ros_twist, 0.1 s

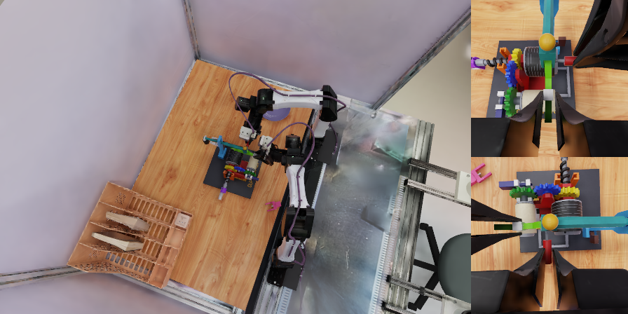R 307 -130 182, 0 74 -67, 100 1 0, 11. L 256 -90 162, 92 3 -39, 2 -100 -2, 13. Camera 214 303 1349, 10 -28 -95, -94 -34 0

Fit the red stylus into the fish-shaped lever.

right_twist: {linear: {x: 0.000, y: 0.000, z: 0.000}, angular: {x: 0.00, y: 0.00, z: 0.00}}
right_gripper: {position: 0.000}
left_twist: {linear: {x: 0.000, y: 0.000, z: 0.000}, angular: {x: 0.00, y: 0.00, z: 0.00}}
left_gripper: {position: 0.000}
